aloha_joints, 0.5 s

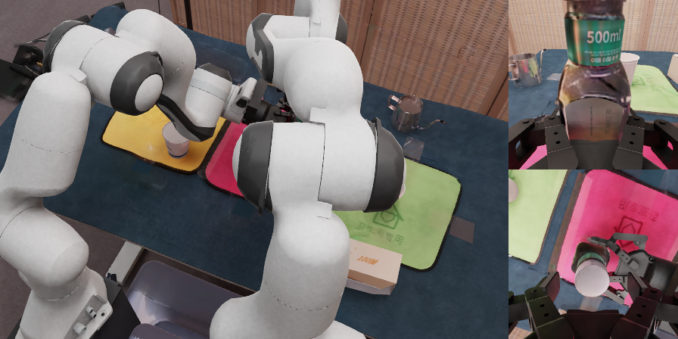R joints 8 13 10 -111 -2 122 133, 572 -78 225, -3 0 -100, -35 94 1, 72. L joints -11 40 -1 -111 -97 111 105, 576 -81 89, 8 -96 -25, -100 -9 0, 50. Camera -244 -294 1226, 50 21 -84, 39 -92 0
[-0.196, 0.704, -0.013, -1.934, -1.700, 1.942, 1.840, 0.59, 0.132, 0.228, 0.174, -1.934, -0.042, 2.130, 2.318, 0.84]

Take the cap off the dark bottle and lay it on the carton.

[-0.198, 0.700, -0.012, -1.941, -1.697, 1.946, 1.839, 0.12, 0.149, 0.236, 0.167, -1.957, -0.094, 2.178, 2.373, 0.84]
